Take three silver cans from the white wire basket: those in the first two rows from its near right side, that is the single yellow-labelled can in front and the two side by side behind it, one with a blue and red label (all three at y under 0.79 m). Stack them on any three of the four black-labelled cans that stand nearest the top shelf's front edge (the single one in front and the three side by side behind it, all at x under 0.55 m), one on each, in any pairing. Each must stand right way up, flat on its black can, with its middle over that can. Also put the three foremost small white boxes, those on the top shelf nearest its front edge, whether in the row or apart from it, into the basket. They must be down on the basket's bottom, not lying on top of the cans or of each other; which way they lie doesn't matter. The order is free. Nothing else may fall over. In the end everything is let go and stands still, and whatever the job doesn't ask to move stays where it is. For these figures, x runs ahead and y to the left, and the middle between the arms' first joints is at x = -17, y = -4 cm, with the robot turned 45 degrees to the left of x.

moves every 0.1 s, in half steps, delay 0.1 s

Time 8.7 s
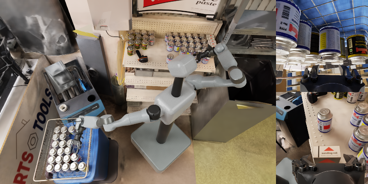C559 R623855550437575522532499595090e680782444 L362921342477539411594485470056e446841383

R479524502 L502526487
R484518501 L502518494
R490512500 L502512497e496496522
R497506500499500502460 L501506498500500500460e494492521
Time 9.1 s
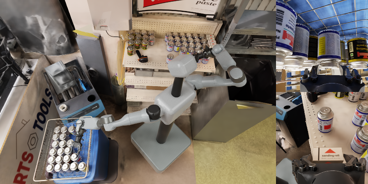C559 R620859551437575522532499595090e681782446 L363926340478539411594485470056e446844385

R498504499499500502460 L495492496496502502460
R500500500500500500460 L500496497499500502460
R500500500500498500460 L500498497500498500460
R499500502500498500460 L500498497500498500460
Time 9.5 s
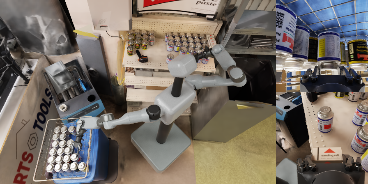C559 R619859551437575521532500595075e681782446 L363926340478539411594485470044e446843387

R499500502500500500460 L500496497
R500488497 L498484499
R499474494 L496472499
R499454494 L493456500500502500490
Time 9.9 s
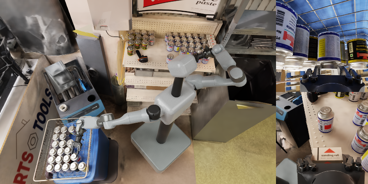C559 R619858550437575521532500595075e681782446 L362924340478539410594485470044e446841387

R504442495503500502490 L493448500
R505428494505502506490 L490444503503506500490e500440480
R506418492506504509490 L488442506503510500490e503434472
R506410492506504512490 L485426506504518498490
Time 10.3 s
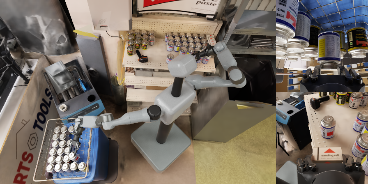C559 R619845547434572521532501595075e679781441 L360912341474539412593486466044e447831380

R504410491508504513490 L484416511505524496490
R504430495507504510490e508526473 L485424514507524498490
R504452498505502506490e512528484 L488442519507520498490
R501466498506500505490 L492454514507516498490e524466458
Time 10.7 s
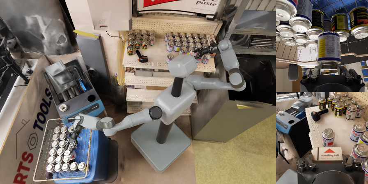C559 R619833545430567524534502594075e678783436 L357897342462542417587485453044e451821367

R500476500 L493468510506510499490e514470481
R501482498 L494468505503508500490
R500486500 L494470505501508498490
R500488500e511518498 L494474505503506500490
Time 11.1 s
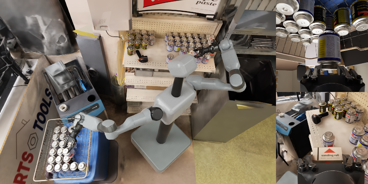C559 R619830545429566526534500594075e679785435 L356890343456545422583486445044e455817361

R500490500e513520500 L494478505502506501490
R499490502 L495482504500506500490e507478498
R500492500 L496488502e502470507
R502492501 L494480501500504500490
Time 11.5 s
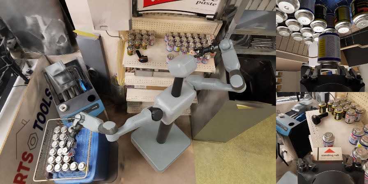C559 R619829545429566526534500594075e680786435 L355887344453546424580486442044e457815357

R502492501 L496482502
R500496500 L496484502502504501490e503478502
L495486504e501472508
L494486501
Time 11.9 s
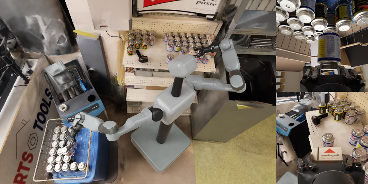C559 R620828545429565526534500594075e680787435 L355885344451547426579486440044e458812357

L496492502
L497494500
L497494500
L497494500
L497494500
L497494500
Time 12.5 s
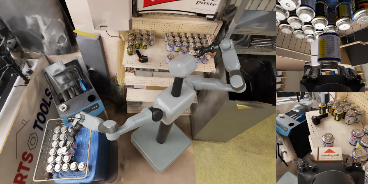C559 R620828545429565526534500594075e680787435 L354884344451546426579487440044e458811358

L499496502
hold
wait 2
R485496504499500504490 L505494514500504500490
R471492506500498507490 L510490527502508501490
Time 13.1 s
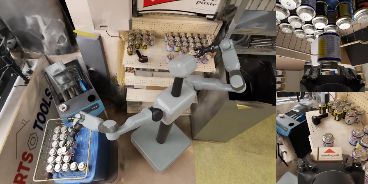C559 R619828545429565526535500594075e680787435 L354884345451546426578487439044e458810358

R447490508499494512490 L516486549500514503490
R432488511499494514490 L523486562502516504490e512452507
R430488510499492514490 L524484565502518504490e511440516
R431492509498496513490 L521476563499520504490
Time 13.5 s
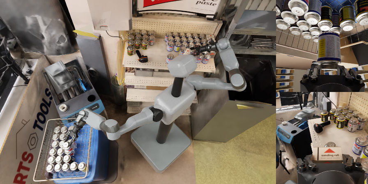C559 R609825547423559524532503595075e682788439 L357880355443546432573490432044e460805357

R427496511493500512490 L527484565500518503490
R428500506493500510490 L524484565500518503490e512456514
R428504509493504510490e489470522 L524480565502518504490e513452520
R427506508490508510490e481462518 L524480565500518503490
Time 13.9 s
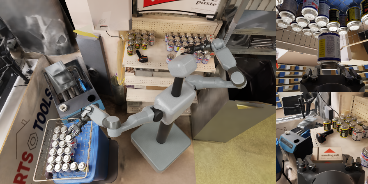C559 R595823550418552524533508594075e684787444 L362876368433544440564492424044e463796359

R432510507490508507490 L525484564500518503490
R432510507490508507490 L525482564502518504490
R428512506490510507490 L527482565502518504490
R429514505488510506490e473456520 L525482564500518503490e512468514
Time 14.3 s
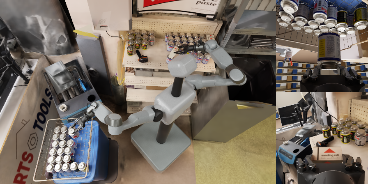C559 R579823553416546528540518590075e681781448 L367871382425542450553495416044e465789361

R438514503489508504490e468452519 L527482565502518501490e512468517
R448516506490510503490 L529482564500518503490
R452512504492508504490 L531484563503516502490
R470510500494504501490 L531482566503516502490
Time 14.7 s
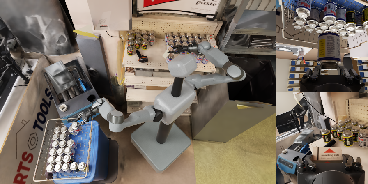C559 R567824554416544531545525586075e677775452 L373868394419542459543496410044e467784363

R487508500 L533480567500518503490
R496504502 L531482566500518503490
R499504502 L532482564502516501490
R499502502 L534480565502516501490
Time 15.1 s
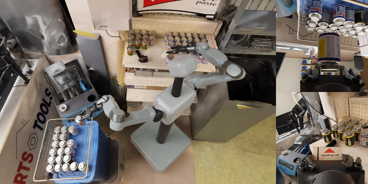C559 R566824553416545531545526585075e676773453 L379864405415541468534497406044e469781364

L532480564502516501490
L533482562503516502490
L535480564502518504490
Re491490498 L534482561500516503490
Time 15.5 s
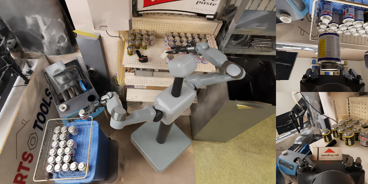C559 R565825554416545531545526585075e676773453 L385861418411540478523498403044e470779366

Re490490497 L534482561502516501490
L537484565502516501490
L536484562500516500490
L536484562500516500490
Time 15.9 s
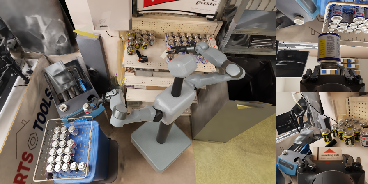C559 R565825554416545530545526585075e675772453 L393856431409539489511499401044e471776369

L539486562502516501490
L537486560502516501490
L538486559500516500490
L539484562500516500490
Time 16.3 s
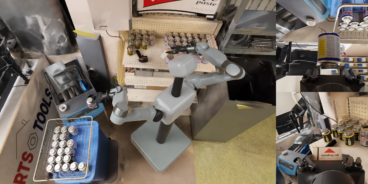C559 R565825554416545531545526585075e675772453 L400853443408538499500499400044e471773373

L537486560500514500490
L538486559500514500490e507480528
L539484562500516500490e508480526
L537484560502516501490
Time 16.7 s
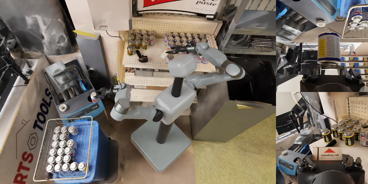C559 R565825554416545531545526585075e675772453 L407850454408538507492499400044e472771377

L538486559503516500490
L542486561501516498490
L540484560500516500490
L540484560502516501490
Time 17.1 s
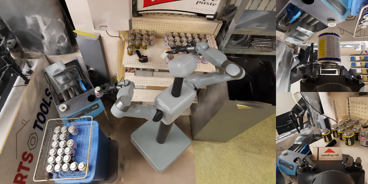C559 R565825554416545531545526585075e675772453 L415847466409538517481499402044e473768381

L540486560500516500490
L538486559500516500490
L538484559503516500490
L540484560503518500490
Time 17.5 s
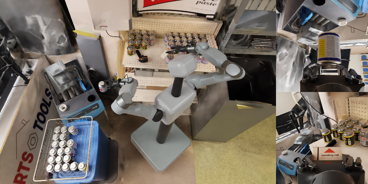C559 R565825554416545531545526585075e675772453 L423844477412538527470499405044e474766386

L538484559502516501490e509488524
L538486559502516501490e508488526
L539484562502518501490
L538486556501518498490
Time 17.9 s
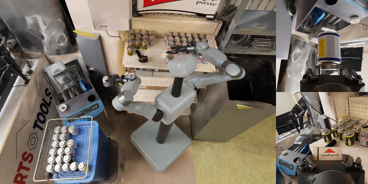C559 R565825554416545531545526585075e675772453 L431841489415537538459499409044e475764390

L540486557501518498490
L540484560502518501490
L540484557502516501490
L540484557503518500490
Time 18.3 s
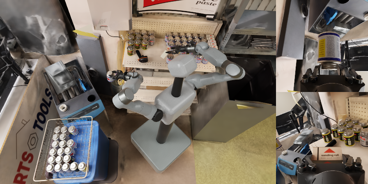C559 R565825554416545531545526585075e675772453 L439838501421537549447499415044e475764394

L540484560503520500490e488510513
L538484556503518500490e486510515
L540484557503518500490
L543484560503520502490
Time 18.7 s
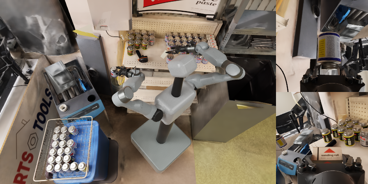C559 R565825554416545531545526585075e675772453 L447836512428537559437500423044e474764397

L540484557504520501490
L540484557503520500490
L541482558503520500490
L540482557503520500490
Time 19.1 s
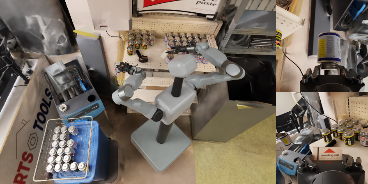C559 R565825554416545531545526585075e675772453 L457833526439536570425500434044e474764401

L538484556502520501490
L541484558503522502490
L541484556504520501490
L539484554503520500490
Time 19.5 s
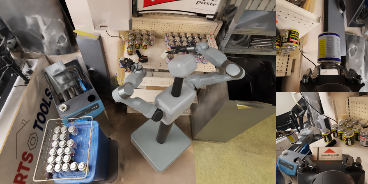C559 R565825554416545531545526585075e675772453 L466831537450535579416500446044e474765405

L542482557503522500490
L539482554504522501490
L539484554504522501490
L541486556503522500490
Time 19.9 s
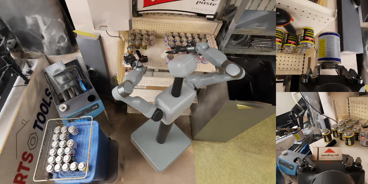C559 R565825554416545531545526585075e675772453 L474829547462534586409500460044e473765409

L541484556503522500490
L539482554506522499490
L541484556506522499490
L539486554503522500490
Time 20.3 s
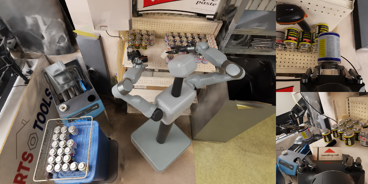C559 R565825554416545531545526585075e675772453 L485827559479533592403500478044e472767415

L538484556503522500490
L537480558504522501490
L536482555504522501490
L536484555504520498490
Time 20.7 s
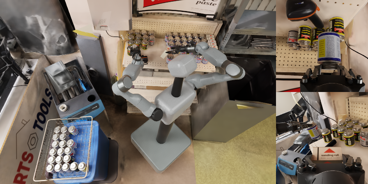C559 R565825554416545531545526585075e675772453 L493826569493532594400500493044e472769421

L537484558504520498490
L538482556504522501490
L534482558504520501490e492528541
L533482560503520500490e491534546
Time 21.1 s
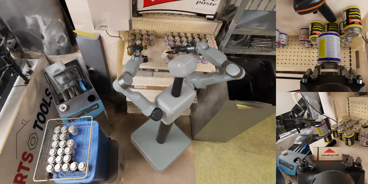C559 R565825554416545531545526585075e675772453 L502825580509531595400499509044e472772429

L534482558504520498490
L531480558504518498490
L532484561503518500490
L530484560503516500490
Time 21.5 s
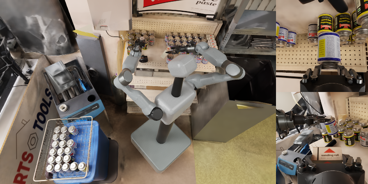C559 R565825554416545531545526585075e675772453 L511824592523531592403499525044e473778439

L520490560501510498490e503540552
L512494557501506498490e501544548
L508494549502504497490
L508492539501504498490
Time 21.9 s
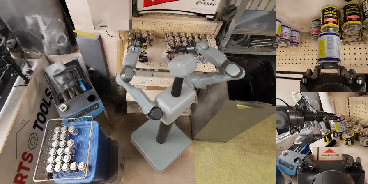C559 R565825554416545531545526585075e675772453 L517824604531532590406499533044e475785450

L502492527
L498492523e494530518
L497496520e488534516
L500498517
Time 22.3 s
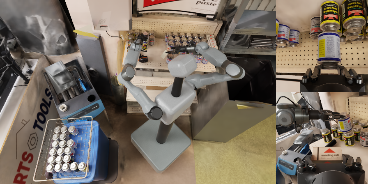C559 R565825554416545531545526585075e675772453 L518825608532533589406498534044e477788455

L499496514501500498490
L500496513
L498496513e493524510
L496494509e488528506
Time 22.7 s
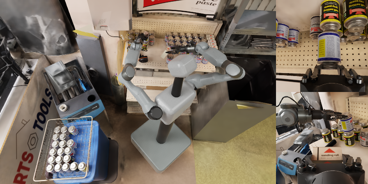C559 R565825554416545531545526585075e675772453 L519826611532533589406498535044e477792457

L495494506
L492492507
L494494505
L499494502
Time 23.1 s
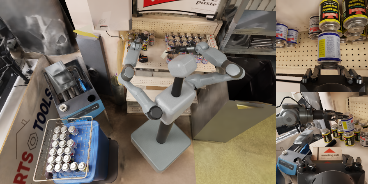C559 R565825554416545531545526585075e675772453 L519827612532533589406499534044e476795458

L497494500
L497492500
L497492500
L497492500
L497494500
L497496500
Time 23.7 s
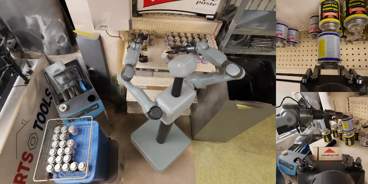C559 R565825554416545531545526585075e675772453 L519826612532532589406499534044e476795459

hold
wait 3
L498504496
L498510493
L500514493
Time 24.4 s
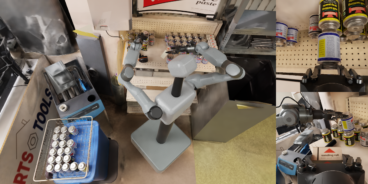C559 R565825554416545531545526585075e675772453 L518826612532531589406499534044e475796458

L502518494e486520499
L500520497e484526501
L501514498
L504512498
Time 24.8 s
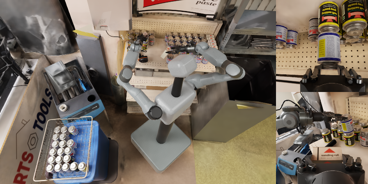C559 R565825554416545531545526585075e675772453 L518829611532531589406499534044e473798458

L504516498
L503518500
L503524500e490524503
L500500500500500500490
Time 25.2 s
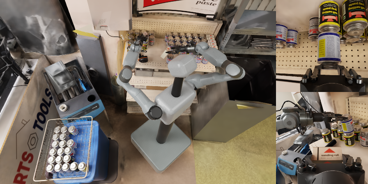C559 R565825554416545531545526585075e675772453 L518829612532530590406498534044e473799458

L500500500
hold
hold
hold
